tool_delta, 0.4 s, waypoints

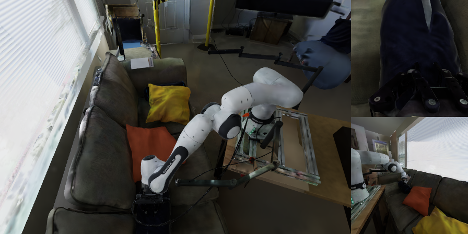R -139 1060 207, 1 79 -61, -100 -1 -3, 30. Camera 1360, 0 75 67, 100 0 0

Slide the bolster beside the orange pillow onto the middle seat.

R494496495501497499470
